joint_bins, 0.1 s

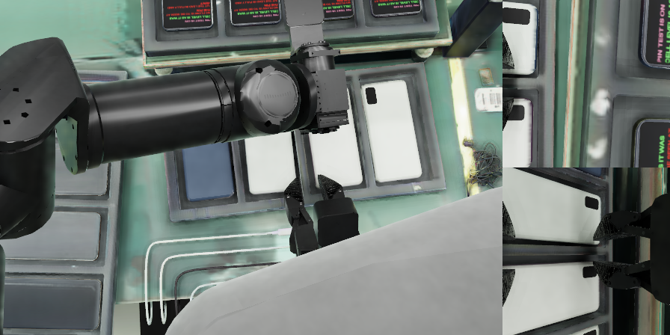R joints -28 -33 105 -102 -59 -21 -75, 292 -53 34, 76 2 -65, 4 -100 1, 27. L joints -64 11 -105 -77 136 2 63, 418 -43 36, 26 1 -97, 4 -100 0, 25. Camera 150 46 929, 19 -1 -98, -8 -100 0

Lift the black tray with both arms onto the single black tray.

128 128 128 128 128 128 128 78 128 128 128 128 128 128 128 66
